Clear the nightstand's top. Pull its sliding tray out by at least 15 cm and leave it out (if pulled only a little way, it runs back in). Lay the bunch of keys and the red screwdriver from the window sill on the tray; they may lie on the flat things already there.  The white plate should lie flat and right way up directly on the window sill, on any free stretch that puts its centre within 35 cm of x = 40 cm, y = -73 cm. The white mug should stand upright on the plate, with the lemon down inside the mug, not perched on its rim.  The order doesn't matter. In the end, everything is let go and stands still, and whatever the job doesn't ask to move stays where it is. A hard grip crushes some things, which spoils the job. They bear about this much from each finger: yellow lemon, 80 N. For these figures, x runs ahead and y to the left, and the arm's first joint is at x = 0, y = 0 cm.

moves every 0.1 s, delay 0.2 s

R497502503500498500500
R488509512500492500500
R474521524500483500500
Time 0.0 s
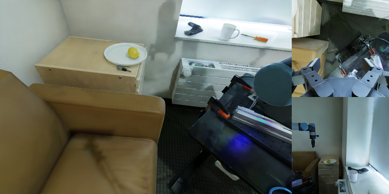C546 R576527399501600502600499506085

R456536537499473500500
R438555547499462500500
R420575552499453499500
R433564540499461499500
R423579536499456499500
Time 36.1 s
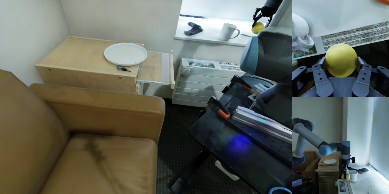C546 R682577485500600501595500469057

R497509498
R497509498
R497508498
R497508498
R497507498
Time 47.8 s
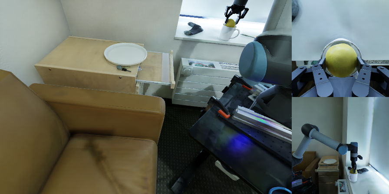C546 R651582513500600500599500489057

R500503499
R500502499
R500502499
hold
hold
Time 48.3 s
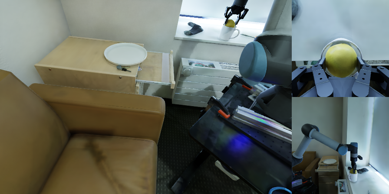C546 R651583513500600500599500489057

hold
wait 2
R500499500500499500518
R500499500500500500518
R500489500500500500518
R500479500500500500518
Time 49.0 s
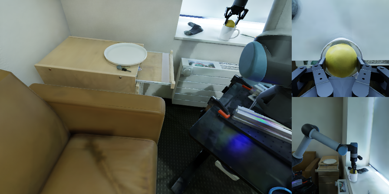C546 R651583513500600500599500490059

R508464500500497500514
R517451501501493500500
R516457501501493500500
R514466501501495500500
R509478501501497500500
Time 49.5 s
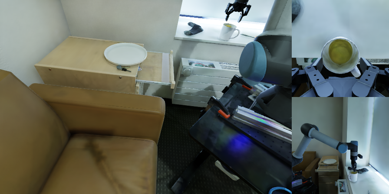C546 R653575513500600499600500494075

R505486501
R502491501
R501493501
R501494501
R500496501
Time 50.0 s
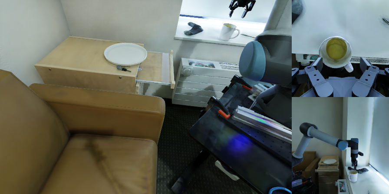C546 R655571513500600499600500496075

R500498501
hold
hold
hold
hold
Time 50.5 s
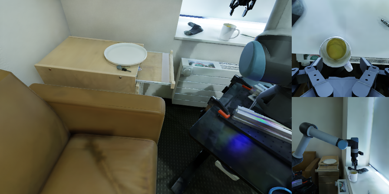C546 R655570513500600500600500496075

R501502500
R506503501500497500500
R514506503500494500500
R525509505500489500500
R535513507500485500500
R545516509500481500500
R554520509499478500500
R562522509499475500500
R569525508499472500500
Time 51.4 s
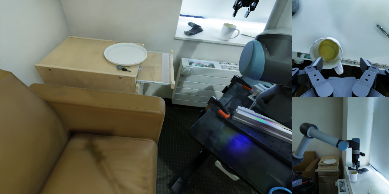C546 R666573515500600500599500512075

R575527506500470500500
R579529504500468500500
R581530502500468500500
R582531499500468500500
R580531497499468500500
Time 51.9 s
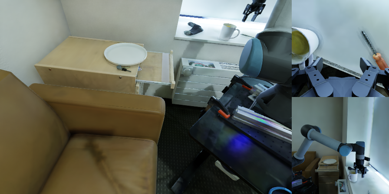C546 R688580517500600500591500542075

R578530494499469500500
R574529493499470500500
R569528491500473500500
R562526491500476500500
R553523491500479500500
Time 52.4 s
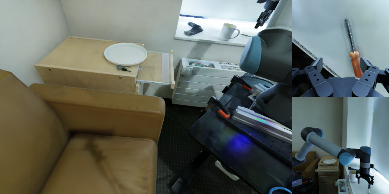C546 R711588515500600500573500568075

R543519492500483500500
R531515493500488500500
R520511495500492500500
R511508497500495500500
R506506499
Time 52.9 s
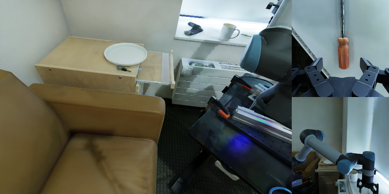C546 R723593513500600500561500579075

R503505499
R502504500
R501504500
R501503500
R500502500
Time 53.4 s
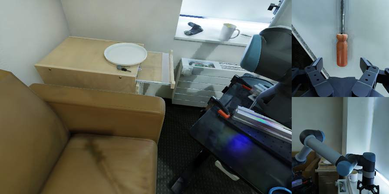C546 R724594513500600500559500581075

hold
hold
hold
hold
R497504502500500500477
R495507505500500500477
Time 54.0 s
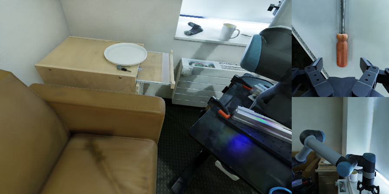C546 R724594513500600500559500581075

R493510507500500500477
R491512508
R492510507500500500491
R494510505
R496511503
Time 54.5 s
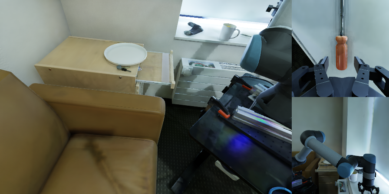C546 R723597514500600500559500581052

R497511502
R498512501
R498512501
R497512500
R497511500
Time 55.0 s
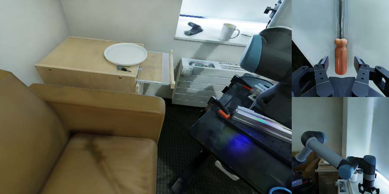C546 R723599515500600501559499581052

R497510499
R497509499
R497509499
R497509499
R497508499
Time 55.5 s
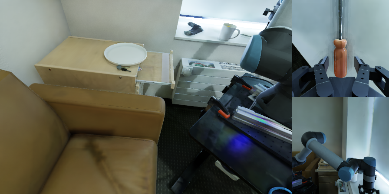C546 R723602515500600501559499581052

R497508499
R497507499
R497507499
R497507499
R497507499
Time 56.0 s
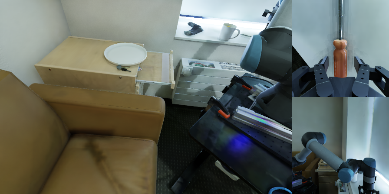C546 R723604515500600501559499581052

R497507499
R497506499
R497506499
R497506499
R497506499
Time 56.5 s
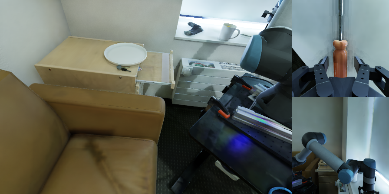C546 R723605515500600501559499581052

R497506499
R497505499
R497504499
R497504499
R497503499
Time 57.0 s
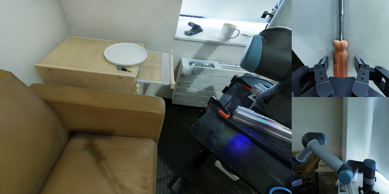C546 R723606515500600501559499581052

R497503499
R498502500
hold
hold
hold
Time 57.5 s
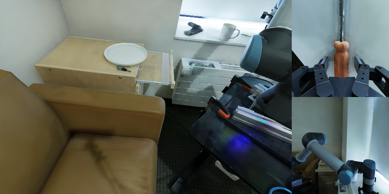C546 R722607515500600500559500581052

hold
hold
R500498500500500500460
R500498500500500500460
R500498500500500500460
hold
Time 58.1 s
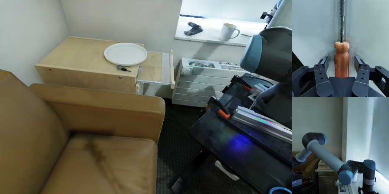C546 R722607515500600500559500581052

R501498500500500500462
R501498500500500500473
R501485500500500500473
R500473500500500500473
R489458490500502500490
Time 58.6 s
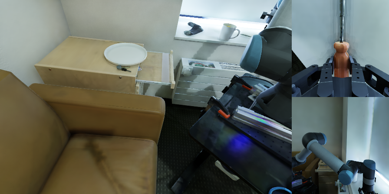C546 R722607515500600500559500581027

R477447480500504500490
R464443468500506500490
R454443459500507500490
R447445453500508500490
R458459462500506500490
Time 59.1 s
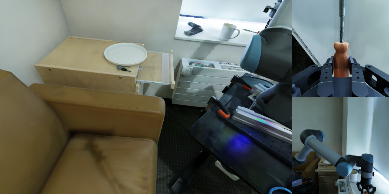C546 R714592509500600499563501578027

R456460461500507500490
R455459459500507500490
R450455455501508500490
R446452451501508500490
R443450449500508500490
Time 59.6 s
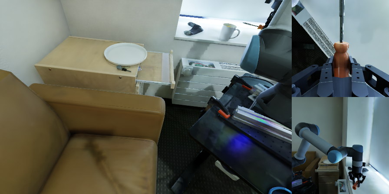C546 R702580498500600499568501574027

R456462460500506500490
R455461460500507500490
R454460458500507500490
R449456454500508500490
R445453451500508500490
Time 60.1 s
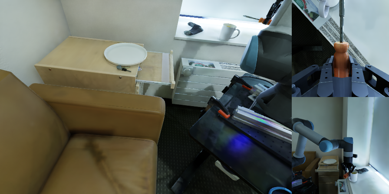C546 R688566485500600500573500568027

R443451449500509500490
R456462460500507500490
R456462459500507500490
R454461458500507500490
R450457454500507500490
